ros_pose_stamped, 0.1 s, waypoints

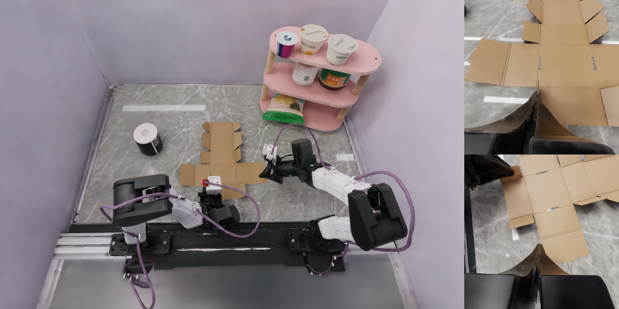R 229 -122 90, 19 86 -48, 98 -22 -1, 0. L 197 68 38, 96 5 -28, 5 -100 -2, 1. Camera -187 17 949, 51 -3 -86, -2 -100 3
right_pose: {position: {x: 0.2291, y: -0.1221, z: 0.0902}, orientation: {x: -0.671, y: -0.537, z: -0.397, w: 0.322}}
right_gripper: {position: 0.0000}
left_pose: {position: {x: 0.1965, y: 0.0675, z: 0.0382}, orientation: {x: -0.799, y: -0.015, z: -0.601, w: 0.022}}
left_gripper: {position: 0.0011}

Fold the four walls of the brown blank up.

right_pose: {position: {x: 0.2287, y: -0.1221, z: 0.0898}, orientation: {x: -0.672, y: -0.537, z: -0.395, w: 0.323}}
left_pose: {position: {x: 0.1967, y: 0.0683, z: 0.0368}, orientation: {x: -0.802, y: -0.014, z: -0.597, w: 0.023}}
left_gripper: {position: 0.0000}
